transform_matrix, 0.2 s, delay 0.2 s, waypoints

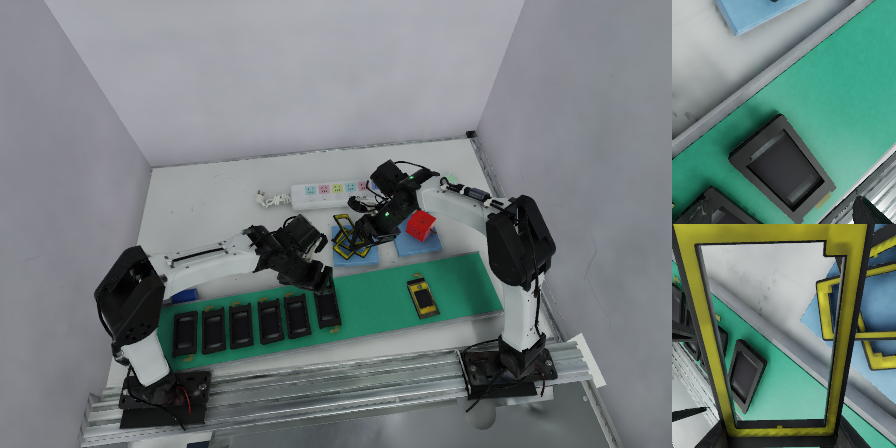R 299 -78 127, -18 60 -78, 42 -67 -61, 57. L 211 41 102, 0 -40 -91, -44 -82 36, 82. Camera -180 -6 967, 55 -1 -84, -6 -100 -3
right matrix: 0.889 0.423 -0.176 0.299 0.437 -0.670 0.600 -0.078 0.136 -0.610 -0.780 0.127; gripper: 0.057
left matrix: 0.900 -0.436 0.005 0.211 -0.397 -0.824 -0.404 0.041 0.180 0.362 -0.915 0.102; gripper: 0.082

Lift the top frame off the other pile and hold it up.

right matrix: 0.939 0.311 -0.148 0.293 0.296 -0.507 0.809 -0.064 0.177 -0.804 -0.568 0.163; gripper: 0.042
left matrix: 0.753 -0.657 0.050 0.225 -0.511 -0.630 -0.585 0.031 0.415 0.415 -0.810 0.134; gripper: 0.083
